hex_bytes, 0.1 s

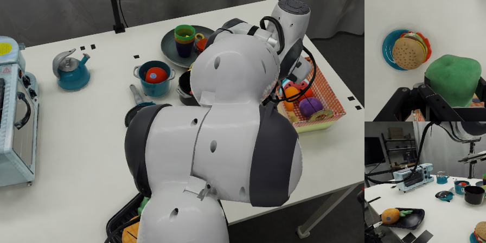R 241 777 611, 0 100 2, -12 -2 99, 58. Camera 926, 0 82 57, 100 0 0

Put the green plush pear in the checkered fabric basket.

6F98158088017FE7E7CBB
